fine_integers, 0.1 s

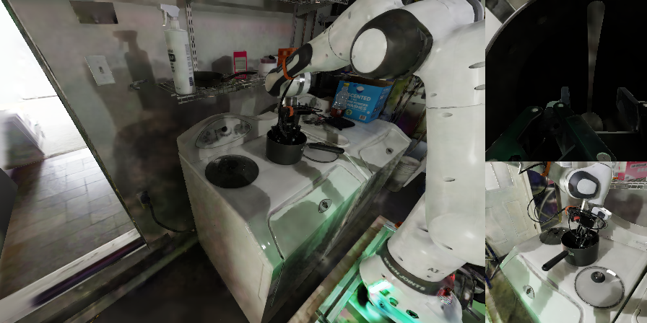R 556 -139 63, -27 16 -95, 51 86 0, 53. Camera 78 476 493, 65 -49 -58, -59 -81 1
55584,-13903,6286,-7579,-27324,-1163,5306

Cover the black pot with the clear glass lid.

55696,-13697,8300,-7603,-27317,-1145,5320
